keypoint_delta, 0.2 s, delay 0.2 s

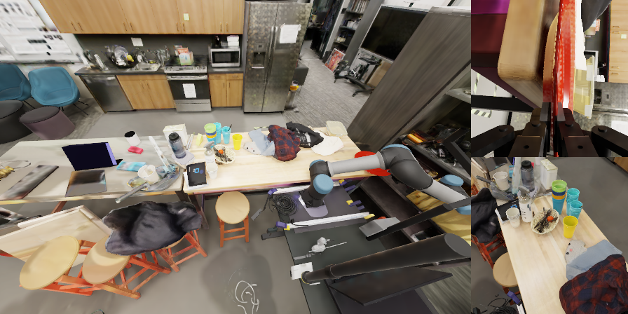R 1186 956 691, -59 19 79, -11 -98 15, 3. Camera 980, 0 75 66, 100 0 0

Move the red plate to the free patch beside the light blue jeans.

R500388500500495500501503499
